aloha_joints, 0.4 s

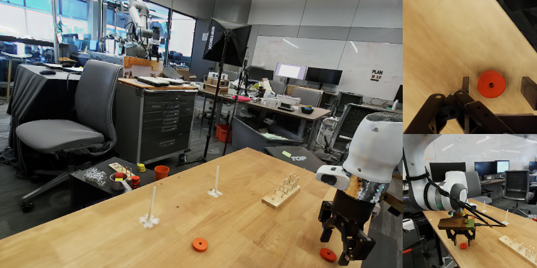R joints -23 23 16 -153 -52 172 -7, 377 27 23, 0 -1 -100, -76 65 -1, 63. Camera 355 609 419, 62 -72 -31, -72 -68 14
[-0.402, 0.401, 0.282, -2.662, -0.903, 3.001, -0.114, 0.75]

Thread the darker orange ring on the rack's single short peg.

[-0.383, 0.435, 0.265, -2.633, -0.915, 3.006, -0.101, 0.75]
